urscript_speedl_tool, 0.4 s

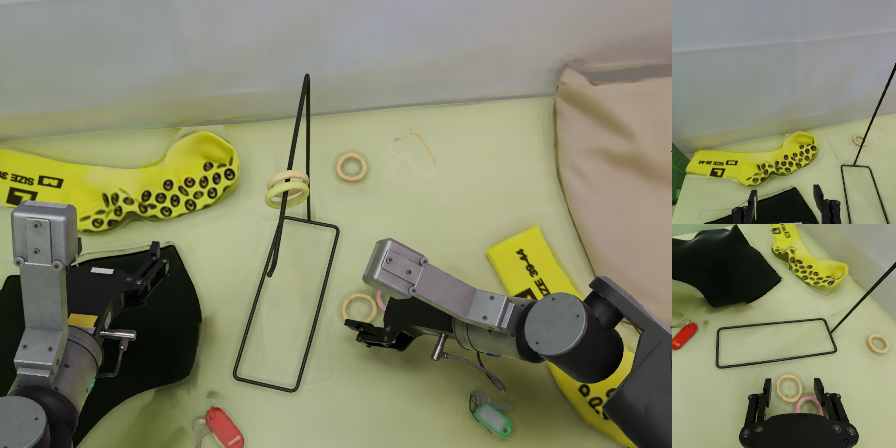R 36 931 259, -67 68 31, 39 -4 92, 52. L -218 819 276, 6 59 81, 100 1 -8, 70. Camera 983, 0 94 35, 100 0 0

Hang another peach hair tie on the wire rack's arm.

speedl(in_tool([-0.014, 0.001, 0.014, 0.10, -0.09, 0.04]), a=5) # right
rq_move(66) # right
speedl(in_tool([0.000, 0.000, 0.000, 0.00, 0.00, 0.00]), a=5) # left
rq_move(0) # left
